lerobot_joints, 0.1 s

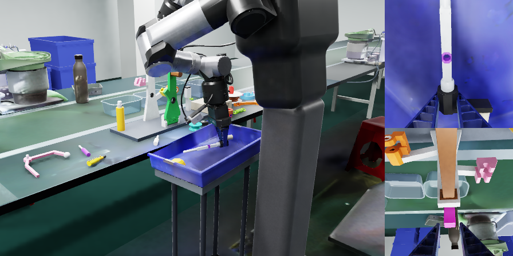R joints -115 -26 87 -78 107 -70 -5, 520 68 277, 51 3 -86, -3 100 1, 28. L joints -59 39 -85 -116 58 73 -65, 166 48 -3, -12 -5 -99, 86 -50 -7, 24. Camera -569 1004 473, 64 -69 -33, -73 -68 1
{"right_j1.pos": -115.0, "right_j2.pos": -25.7, "right_j3.pos": 87.4, "right_j4.pos": -77.8, "right_j5.pos": 106.7, "right_j6.pos": -70.2, "right_j7.pos": -5.3, "right_grip.pos": 27, "left_j1.pos": -59.4, "left_j2.pos": 39.0, "left_j3.pos": -85.4, "left_j4.pos": -116.5, "left_j5.pos": 57.9, "left_j6.pos": 72.7, "left_j7.pos": -65.1, "left_grip.pos": 23}

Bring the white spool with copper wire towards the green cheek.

{"right_j1.pos": -115.0, "right_j2.pos": -25.7, "right_j3.pos": 87.4, "right_j4.pos": -77.8, "right_j5.pos": 106.7, "right_j6.pos": -70.2, "right_j7.pos": -5.3, "right_grip.pos": 27, "left_j1.pos": -59.1, "left_j2.pos": 38.9, "left_j3.pos": -85.6, "left_j4.pos": -116.2, "left_j5.pos": 57.7, "left_j6.pos": 72.3, "left_j7.pos": -65.0, "left_grip.pos": 0}
